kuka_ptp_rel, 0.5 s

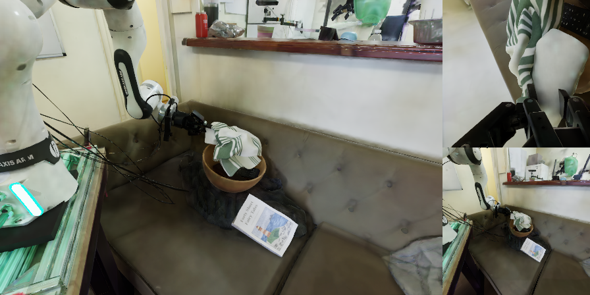R joints 56 58 2 -103 -90 104 84, 494 350 -2, 84 -46 -28, -12 34 -93, 26. Camera 254 -492 391, 29 82 -49, 94 -34 -1

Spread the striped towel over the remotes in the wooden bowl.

PTP_REL {A1 -0.02, A2 2.21, A3 0.02, A4 1.98, A5 0.07, A6 -0.09, A7 -0.10}
GRIP(0.1)
